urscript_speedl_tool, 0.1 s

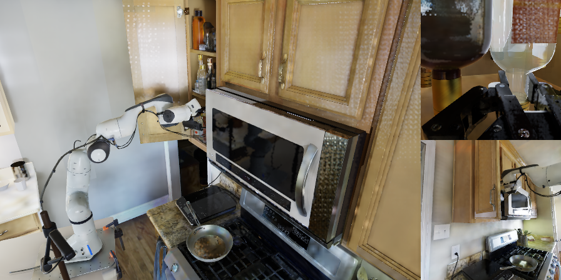R -16 495 1574, 60 13 79, -80 2 60, 25. Camera 1243, -1 41 91, 100 1 0

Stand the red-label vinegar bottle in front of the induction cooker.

speedl(in_tool([0.012, 0.049, -0.135, -0.03, 0.02, 0.00]), a=5)
rq_move(255)
